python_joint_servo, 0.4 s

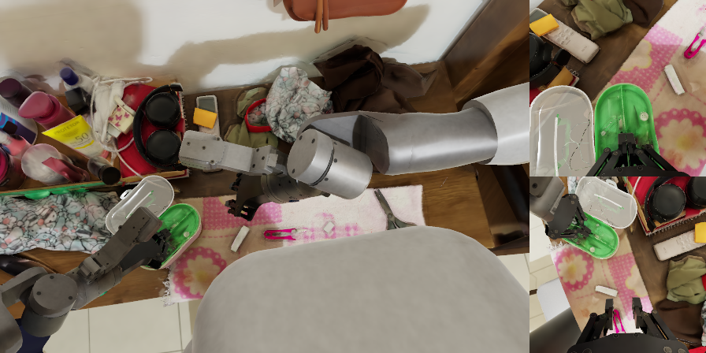R joints 75 28 -89 -122 114 55 -42, 259 88 220, 10 48 -87, 95 -32 -7, 23. L joints -19 97 81 -128 -48 -1 0, 227 232 83, 42 -52 -75, -78 -63 0, 1. Camera 118 54 896, 24 -3 -97, -12 -99 0
right.servo_j([1.303, 0.496, -1.554, -2.129, 1.998, 0.952, -0.730])
right.gripper.move(0.023)
left.servo_j([-0.326, 1.692, 1.406, -2.230, -0.835, -0.016, 0.002])
left.gripper.move(0.001)

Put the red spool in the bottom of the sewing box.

right.gripper.move(0.022)
left.servo_j([-0.315, 1.686, 1.420, -2.182, -0.804, -0.085, -0.029])
left.gripper.move(0.000)
